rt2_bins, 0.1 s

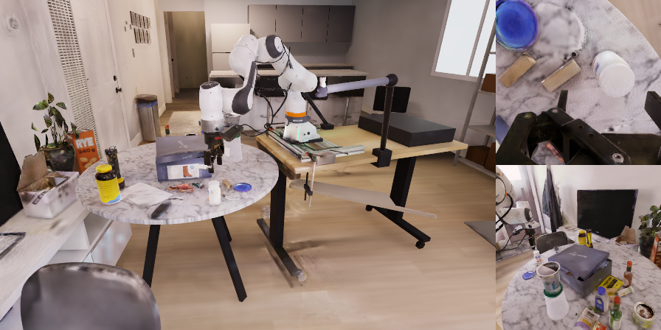R 567 421 151, -3 -2 -100, 59 81 -3, 82. Camera 779 1530 635, -28 -88 -39, -95 30 0

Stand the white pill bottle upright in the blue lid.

0 129 130 126 129 127 129 21
